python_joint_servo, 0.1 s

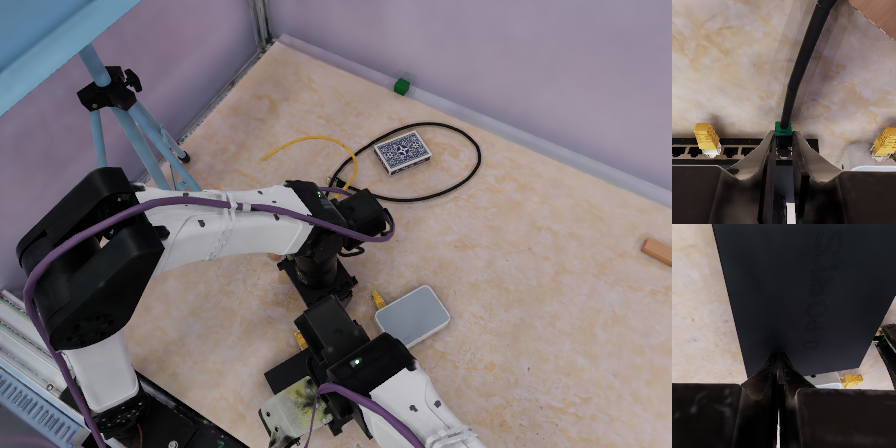R joints 63 113 80 -47 -1 -88, 207 42 39, 4 18 -98, 47 87 17, 0. L joints -27 106 68 -52 0 -89, 271 129 25, -1 0 -100, 88 -48 -1, 12. Camera 65 -2 762, 41 24 -88, 50 -86 0
right.servo_j([1.106, 1.967, 1.391, -0.816, -0.018, -1.540])
right.gripper.move(0.000)
left.servo_j([-0.472, 1.845, 1.187, -0.908, 0.003, -1.548])
left.gripper.move(0.012)

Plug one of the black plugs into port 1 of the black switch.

right.servo_j([1.100, 1.979, 1.361, -0.782, -0.031, -1.529])
left.servo_j([-0.499, 1.849, 1.186, -0.905, 0.004, -1.569])
left.gripper.move(0.000)
